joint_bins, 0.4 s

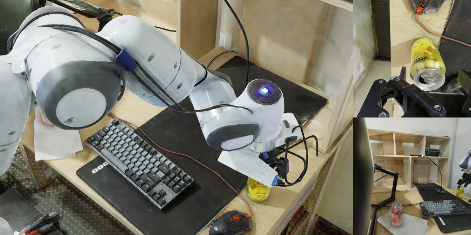R joints -31 28 7 -114 11 154 -41, 611 -256 114, 24 3 -97, -9 100 1, 89. Camera -80 -572 995, 54 48 -69, 66 -75 0

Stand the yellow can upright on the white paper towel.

128 128 128 128 128 128 128 255
